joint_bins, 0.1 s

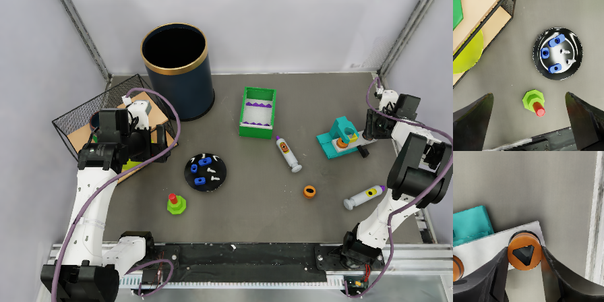R joints -23 106 66 -12 -15 -19, 423 -451 56, 65 1 -76, 3 -100 1, 38. L joints -2 60 64 -53 13 0, 259 266 224, 64 -23 -74, -17 -97 16, 88. Camera -157 31 965, 48 3 -87, 1 -100 -3

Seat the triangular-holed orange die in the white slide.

128 129 127 130 128 128 0 128 128 128 128 128 128 255
